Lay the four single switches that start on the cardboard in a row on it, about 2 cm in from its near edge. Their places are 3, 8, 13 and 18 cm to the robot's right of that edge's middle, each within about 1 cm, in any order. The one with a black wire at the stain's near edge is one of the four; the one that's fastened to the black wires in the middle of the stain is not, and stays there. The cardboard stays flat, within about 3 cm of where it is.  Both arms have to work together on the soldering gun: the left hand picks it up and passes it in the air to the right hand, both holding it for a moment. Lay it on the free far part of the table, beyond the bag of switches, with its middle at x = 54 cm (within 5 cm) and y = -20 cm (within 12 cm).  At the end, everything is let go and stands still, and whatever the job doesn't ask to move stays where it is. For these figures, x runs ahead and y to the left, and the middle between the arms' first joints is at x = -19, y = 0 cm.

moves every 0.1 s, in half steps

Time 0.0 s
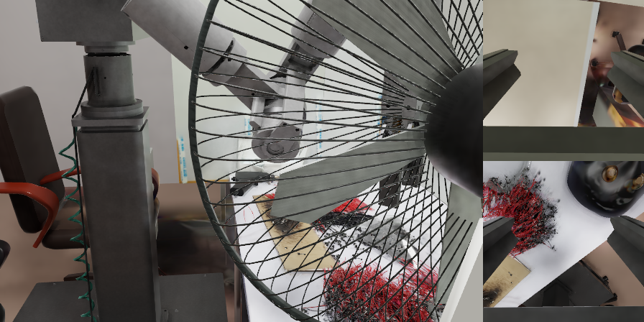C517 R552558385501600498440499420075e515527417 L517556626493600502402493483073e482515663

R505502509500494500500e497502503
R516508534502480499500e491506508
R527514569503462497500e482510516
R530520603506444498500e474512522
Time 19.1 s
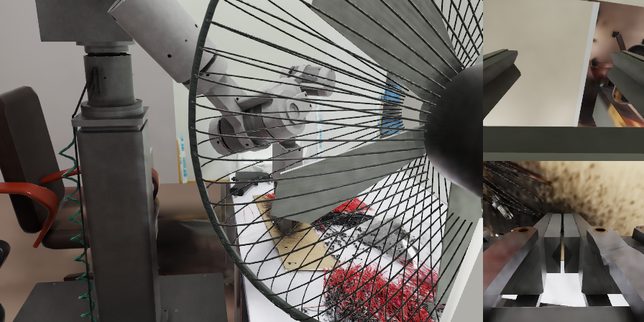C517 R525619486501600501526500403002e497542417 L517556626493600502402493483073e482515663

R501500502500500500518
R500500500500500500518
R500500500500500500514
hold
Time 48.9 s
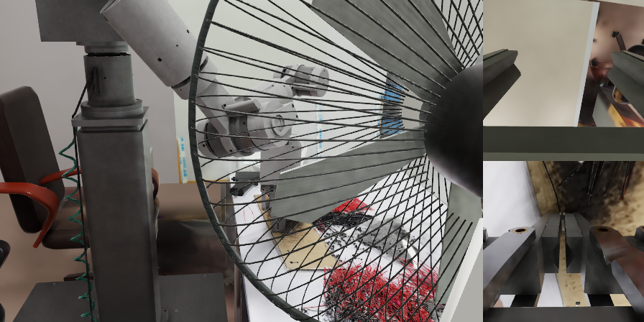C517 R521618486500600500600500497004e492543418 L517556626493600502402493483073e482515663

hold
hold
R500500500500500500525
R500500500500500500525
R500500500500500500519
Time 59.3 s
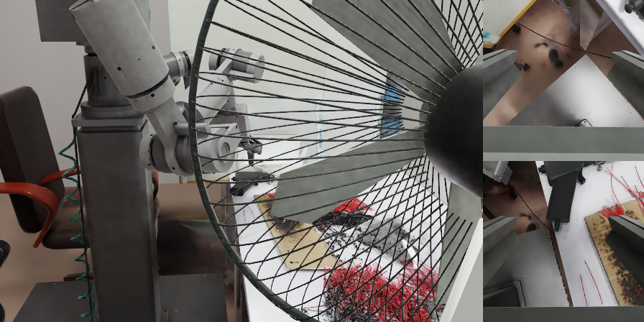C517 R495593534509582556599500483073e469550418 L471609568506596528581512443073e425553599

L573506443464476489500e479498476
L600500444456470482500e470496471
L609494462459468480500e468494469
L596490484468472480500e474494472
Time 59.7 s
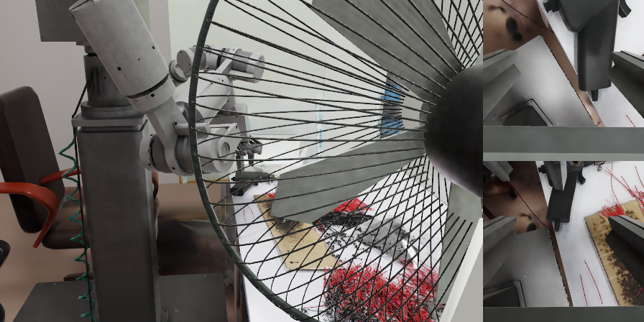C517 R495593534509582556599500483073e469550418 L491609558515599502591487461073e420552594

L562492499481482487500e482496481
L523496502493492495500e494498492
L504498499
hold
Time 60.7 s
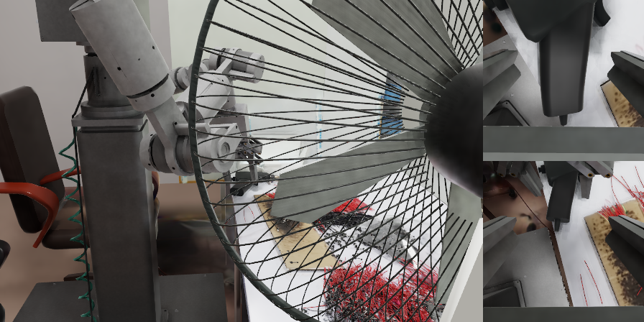C517 R495593534509582556599500483073e469550418 L499619557519598497592481467073e417552592

L502506499
hold
hold
hold
L500500500500502500460
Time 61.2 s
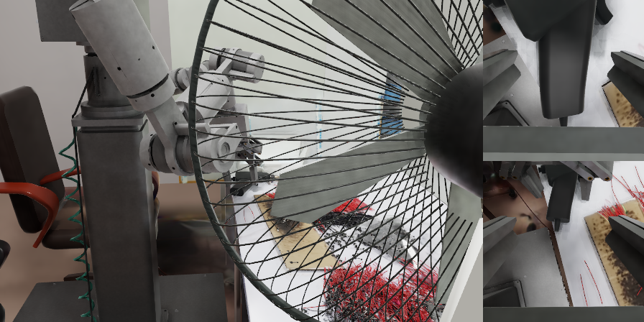C517 R495593534509582556599500483073e469550418 L499619557519598497592481466068e417551592

L500500500500502500460
L500500500500500500460
L500500500500500500460
L500500500500500500460
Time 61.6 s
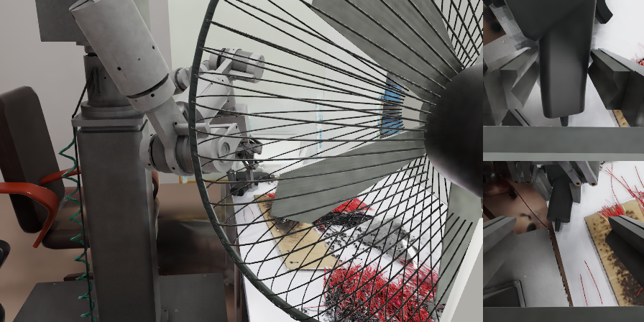C517 R495593534509582556599500483073e469550418 L499619557519598497592481466043e418552592

L500500500500500500460
L500500500500500500460
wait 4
L502484496500494500490e509502498
L502450487500480500490e526502491
L503426482499472498490e540502485
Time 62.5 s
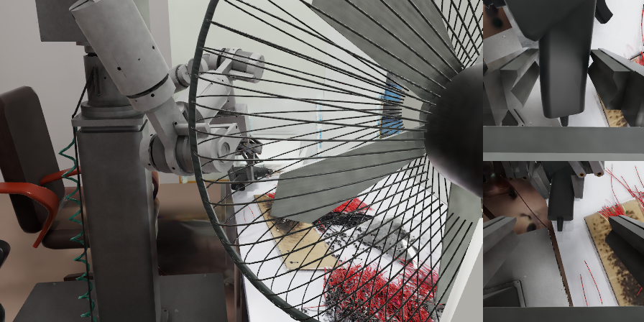C517 R495593534509582556599500483073e469550418 L499613555519598499595481476043e420552591

L502440487499478498490e532502488
L503474495502490499490e516500494
L502494499
hold
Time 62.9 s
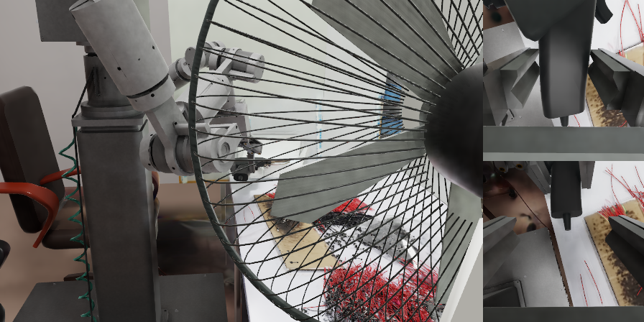C517 R495593534509582556599500483073e469550418 L500607554520598501597480483043e424552589

hold
hold
hold
hold
R502506509e498498504
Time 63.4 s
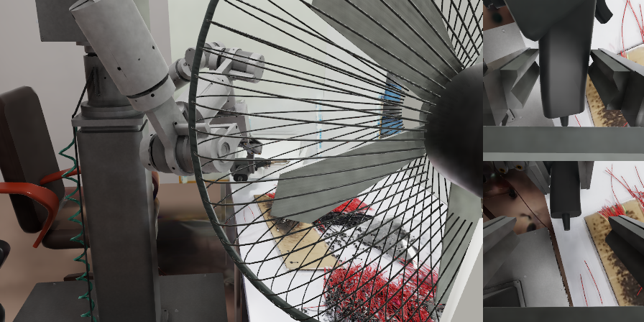C517 R495593534509582556599500483073e469549418 L499607554520598501597480483043e424552589

R507526530e500494518
R513548552e502488530
R513558562e504486536
R510556552502498499500e504486533
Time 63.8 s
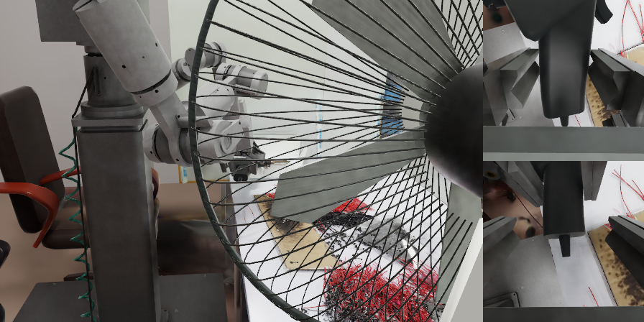C517 R498604544509582557599501483073e470548423 L499607554520598501597480483043e424552589

R507538530e503492521
R502514512e502496512
R500502503
hold
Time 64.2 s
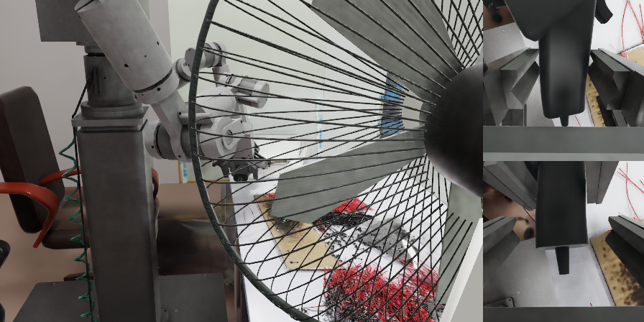C517 R498607547509582557599500483073e470547425 L499607554520598501597480483043e424552589

hold
hold
hold
R500500500500500500460
R500498500500500500460
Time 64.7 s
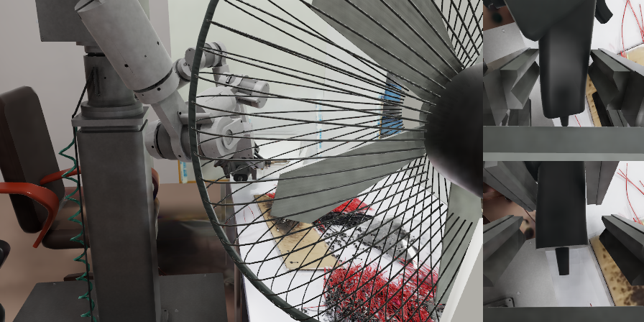C517 R498607547509582557599500483054e470547425 L499607554520598501597480483043e424552589

R500500500500500500460
R500500500500500500460
R500500500500500500460
R500500500500500500460
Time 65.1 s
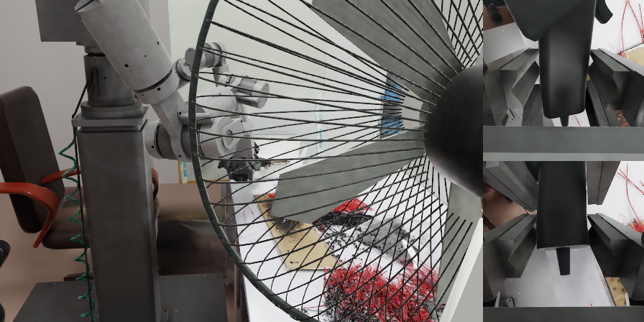C517 R498607547509582557599501484043e470547425 L500607554520598501597480483043e424552589

R500500500500500500460
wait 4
L500500500500500500532
L500500500500500500532
L500500500500500500531
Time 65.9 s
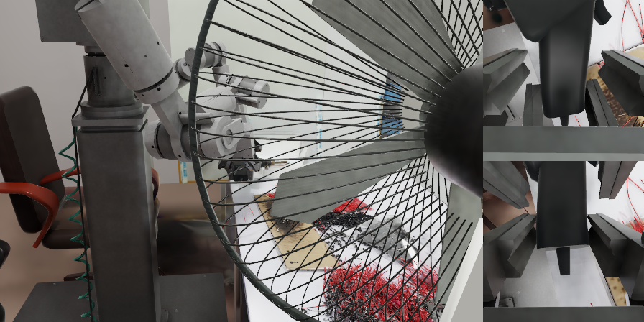C517 R498608547509582556599501484043e470547425 L500607554520598501597480483066e424552589

L500500500500500500513
hold
hold
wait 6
L506476495496500495500e501500502
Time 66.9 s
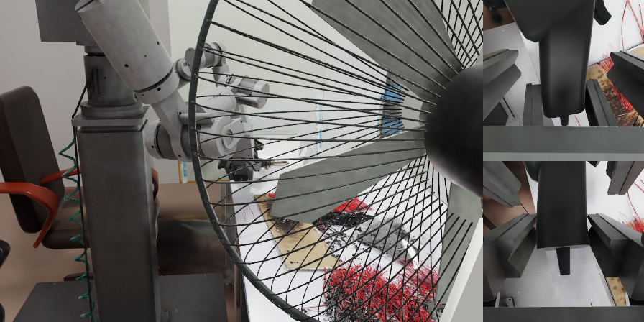C517 R498608547509582556599501484043e470547425 L500606553521598500596479484072e424552589

L512434487491500489500e504500499
L511426488490500488500e507500496
L506462495495500494500e503500500
L502492499
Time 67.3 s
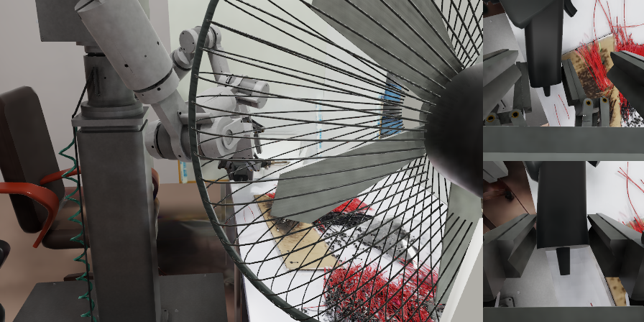C517 R498608547509582556599501484043e471547425 L502595551527596495595472485072e425552589

hold
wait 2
R571492476495510494490e526498496
R748458412490542479490e584488481
R707462426493534482490e569492483
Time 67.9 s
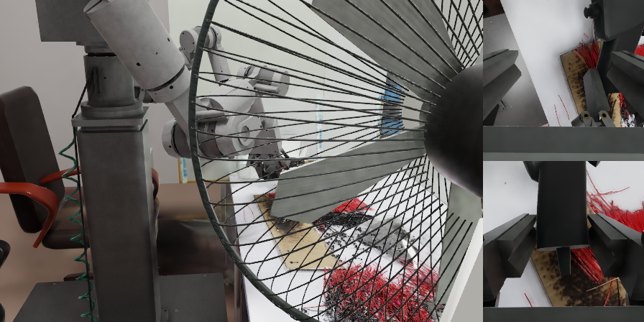C517 R525603538524583551595492468043e479545424 L502595551527596495595473485072e425552589

R790412374494550474490e600478473
R715428401497540481490e574482479
R789366340499560472490e600466470
R697398380500544482490e573472480
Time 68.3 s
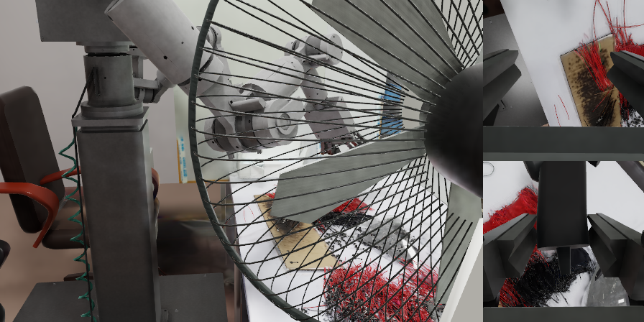C517 R577582512552577536575478438043e497540418 L502595552527596495595473485072e425552589

R730348341504552473490e586460474
R684360352506548479490e574462476
R609412412504528486490e545476485
R514488486
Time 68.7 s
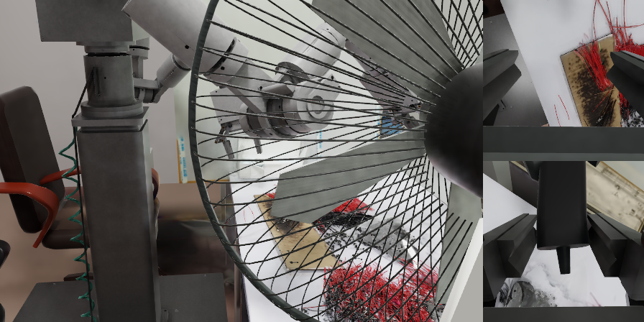C517 R606561490568569522554472421043e509535415 L502595552527596495595473485072e425552589

R500502500
hold
hold
R514518483505508503490e494504500
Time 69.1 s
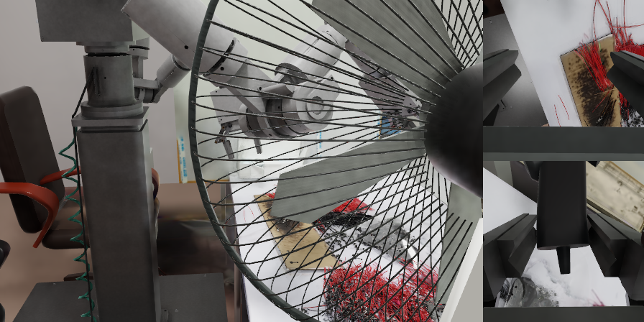C517 R606563490568570522554473420043e508535414 L502595551527596495595473485072e425552589

R543572440515532511490e480512498
R562644387524558519490e464520501
R545704352524568525490e453526500
R509730340521568524490e452526499
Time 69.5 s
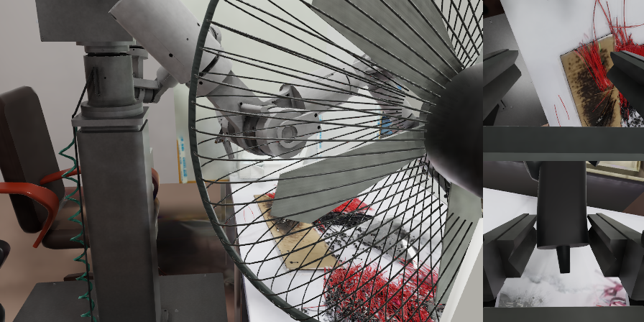C517 R616595464564577506517494402043e501539414 L502595551527596495595473485072e426552589

R472706371515554521490e458520497
R463638419507532515490e472514498
R481556472502510506490e489504499
R499508496
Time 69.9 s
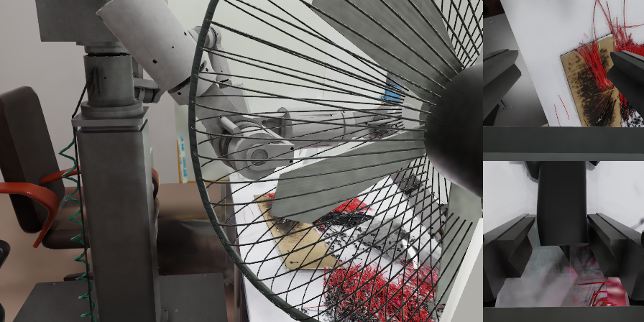C517 R611619450557582498496500400043e496542414 L502595551527596495595473485072e426552589

hold
hold
hold
R499502498500500500520
R499502498500500500520
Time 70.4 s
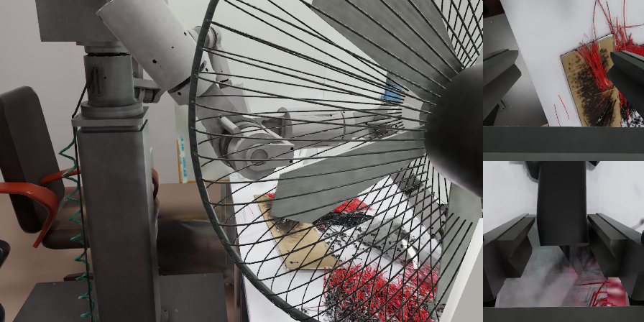C517 R612619450557582498497500400048e496542414 L502595551527596495595473485072e426552589

R500500500500500500519
R500500500500500500508
hold
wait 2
R500460500
